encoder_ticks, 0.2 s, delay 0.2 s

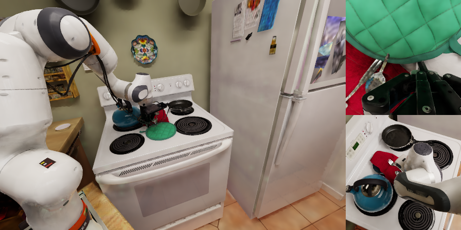R joints 19 12 3 -125 13 143 -72, 531 239 18, 3 17 -99, -99 12 -1, 0. Camera 39 -435 462, 67 60 -43, 64 -77 -9
2263,2183,2086,621,2192,3680,1229,0

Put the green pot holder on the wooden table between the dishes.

2266,2150,2052,592,2121,3644,1268,0
